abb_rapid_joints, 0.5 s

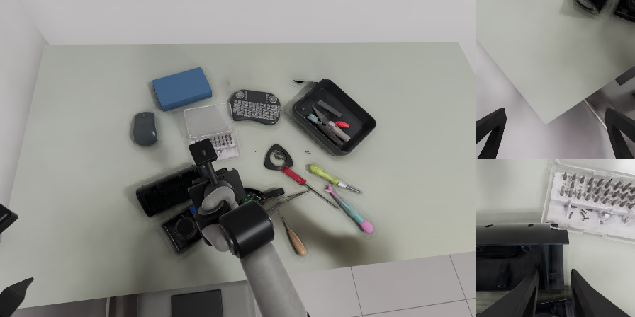R joints 11 14 -19 -126 10 74 7, 452 -75 46, 54 18 -82, 34 -94 1, 29. L joints -126 50 -126 -118 104 34 10, 310 186 260, 33 1 -94, -62 -75 -22, 90. Camera 294 -71 607, 34 -13 -93, -10 -99 10
T_ROB_R: MoveAbsJ [10.6,14.2,-19.4,-125.7,10.2,73.8,6.6], vmax, fine, tool0;
T_ROB_R: g_MoveTo 29.0;
T_ROB_L: MoveAbsJ [-125.5,49.9,-126.3,-118.4,103.8,34.0,10.1], vmax, fine, tool0;
T_ROB_L: g_MoveTo 89.6;

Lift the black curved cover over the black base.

T_ROB_R: MoveAbsJ [10.6,12.2,-19.7,-123.7,4.9,72.3,1.8], vmax, fine, tool0;
T_ROB_R: g_MoveTo 29.7;
T_ROB_L: g_MoveTo 88.6;
